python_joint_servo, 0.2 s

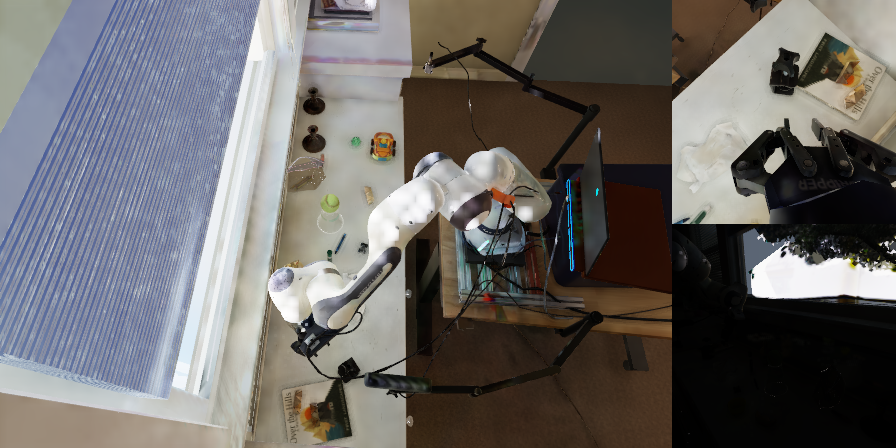R joints 31 43 4 -77 20 115 71, 543 477 97, -27 26 -93, 70 71 0, 43. Camera 473 728 1394, 4 -46 -89, -100 -7 0
arm.servo_j([0.550, 0.746, 0.075, -1.349, 0.346, 2.000, 1.236])
arm.gripper.move(0.043)

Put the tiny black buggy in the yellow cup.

arm.servo_j([0.539, 0.684, 0.075, -1.435, 0.288, 1.983, 1.100])
